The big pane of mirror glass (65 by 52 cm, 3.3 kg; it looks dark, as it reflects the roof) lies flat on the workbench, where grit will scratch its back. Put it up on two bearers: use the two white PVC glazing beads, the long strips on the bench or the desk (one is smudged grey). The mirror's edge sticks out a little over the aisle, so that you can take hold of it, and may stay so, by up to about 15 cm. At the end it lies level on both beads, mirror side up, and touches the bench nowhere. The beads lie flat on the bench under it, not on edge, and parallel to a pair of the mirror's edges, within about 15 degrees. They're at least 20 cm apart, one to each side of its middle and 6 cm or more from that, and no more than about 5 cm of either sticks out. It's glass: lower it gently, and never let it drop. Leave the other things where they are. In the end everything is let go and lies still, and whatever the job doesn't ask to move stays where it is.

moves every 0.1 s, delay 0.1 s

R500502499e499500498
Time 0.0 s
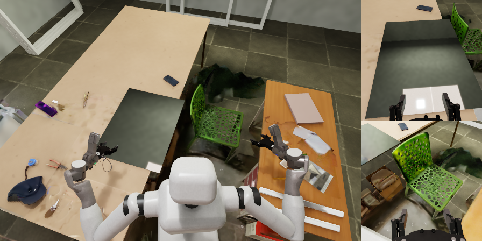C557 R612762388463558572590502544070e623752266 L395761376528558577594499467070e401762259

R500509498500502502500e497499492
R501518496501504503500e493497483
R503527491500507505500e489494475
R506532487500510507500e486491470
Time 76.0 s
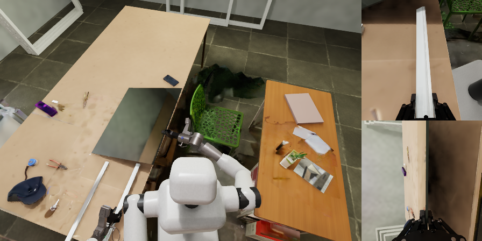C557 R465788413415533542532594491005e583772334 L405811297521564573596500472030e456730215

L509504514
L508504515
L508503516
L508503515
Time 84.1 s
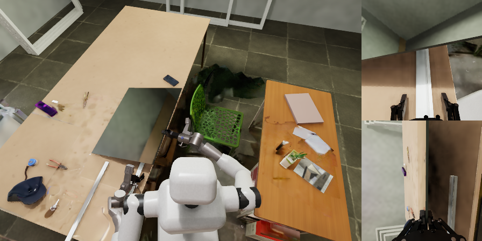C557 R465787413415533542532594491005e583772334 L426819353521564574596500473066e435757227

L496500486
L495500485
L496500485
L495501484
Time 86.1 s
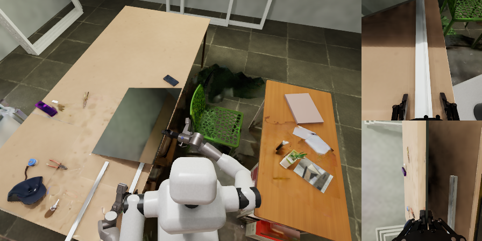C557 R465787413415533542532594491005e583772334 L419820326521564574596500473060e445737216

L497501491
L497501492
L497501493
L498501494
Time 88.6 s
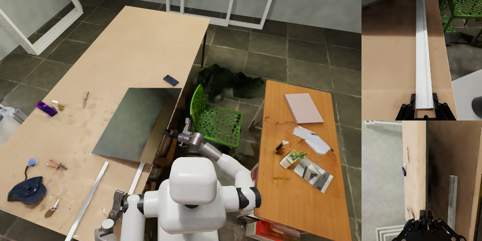C557 R465787413415533542532594491005e583772334 L417820317521564574596500473031e449734215

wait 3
L501496504
L502492507
L503493512
L504497514
L505499516
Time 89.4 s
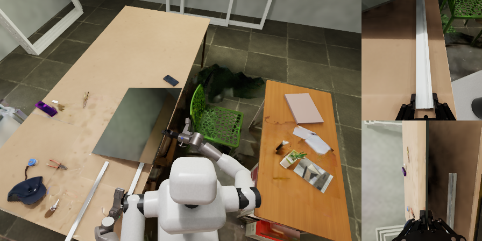C557 R465787413415533542532594491005e583772334 L417819319520565574596500474031e448734215

L506499517
L506498517
L506498517
L506498517
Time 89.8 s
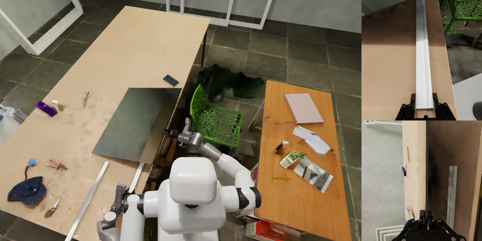C557 R465787413415533542532594491005e583772334 L418819325520565574596500474031e447737216

L505498514
L505498514
L505499515
L506498517
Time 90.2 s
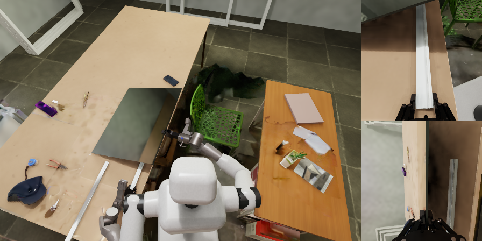C557 R465787413415533542532594491005e583772334 L420819331520565574596500474031e445741218

L506498517
L506498517
L506498516
L506498516e489507505
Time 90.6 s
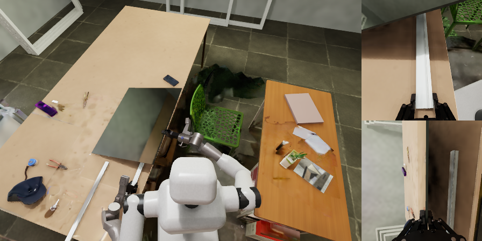C557 R465787413415533542532594491005e583772334 L422819337520565574596500474031e442745220

L505498514e489505504
L506498514
L506498515
L506498516
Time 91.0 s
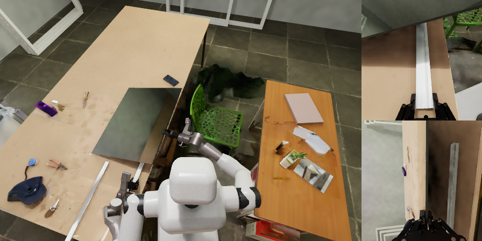C557 R465787413415533542532594491005e583772334 L423819342520565574596500474031e439748222

L506498517
L506498517
L506498516
L506498515
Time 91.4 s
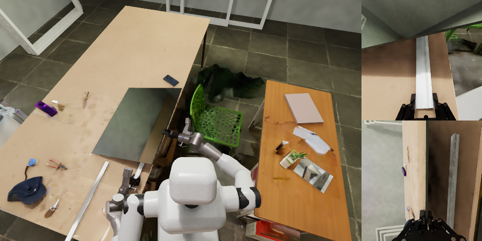C557 R465787413415533542532594491005e583772334 L425819348520564574596500474031e437752224

L505498514
L505499513
L504500512
L504501511
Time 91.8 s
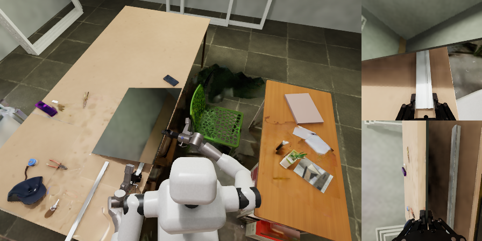C557 R465787413415533542532594491005e583772334 L426819353520564574596500473031e435756227

L503501509
L503501508
L502501508
L502500507
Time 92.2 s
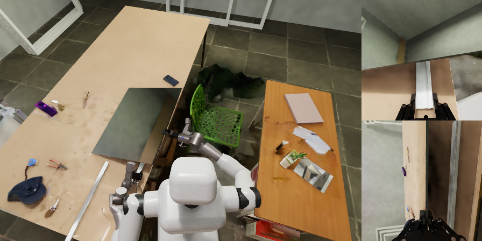C557 R465787413415533542532594491005e583772334 L427819356521564574596500473031e434759229

L502500506
L502501505
L502501505
L501501505
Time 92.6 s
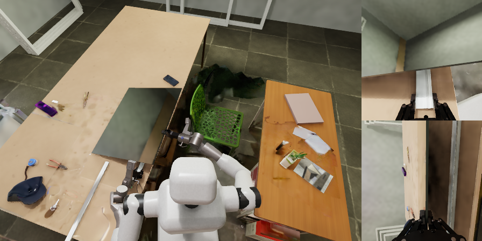C557 R465787413415533542532594491005e583772334 L428819359521564574596500473031e433761231

L501501505
L501501504
L502501504
L502501505
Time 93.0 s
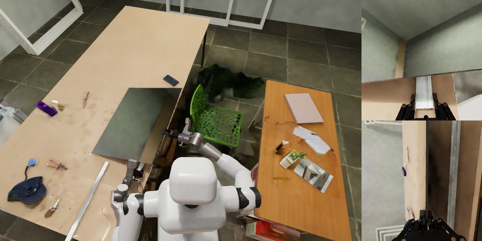C557 R465787413415533542532594491005e583772334 L428819361521564574596500473031e433762233

L501501505
L501501504
L501501504
L501501504
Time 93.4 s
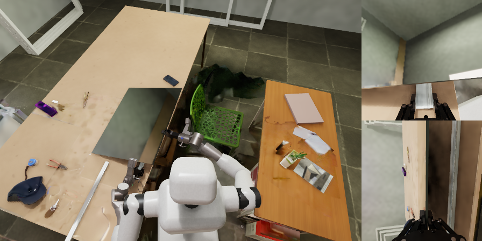C557 R465787413415533542532594491005e583772334 L429819362521564574596500473031e432764234

L501500503
hold
hold
hold
